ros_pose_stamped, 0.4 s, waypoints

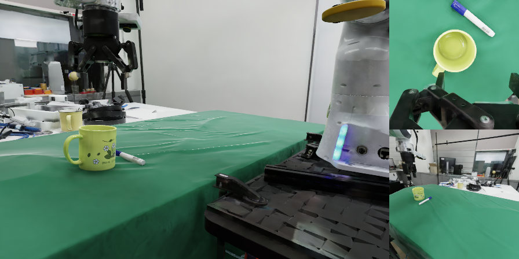R 446 325 193, 0 1 -100, -81 -59 0, 84. Camera -111 648 236, 65 -73 -21, -75 -66 1
pose: {position: {x: 0.4462, y: 0.3247, z: 0.1932}, orientation: {x: -0.892, y: 0.453, z: 0.004, w: 0.002}}
gripper: {position: 0.0838}

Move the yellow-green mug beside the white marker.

finished: true
